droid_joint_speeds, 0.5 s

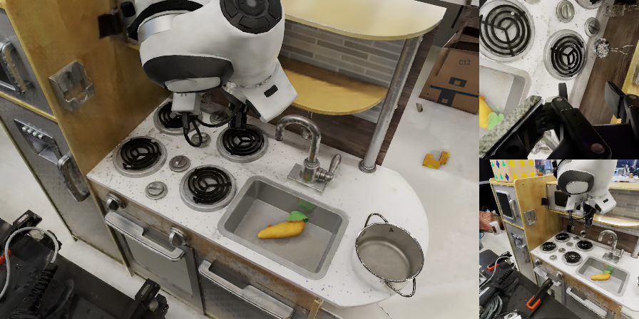R joints -10 36 4 -106 49 157 13, 714 -57 316, 40 30 -87, 79 37 49, 44. Camera 220 -361 832, 56 34 -76, 52 -85 0

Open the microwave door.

[0.30, -0.18, -0.17, -0.08, -0.80, 0.06, -0.24, 0.50]
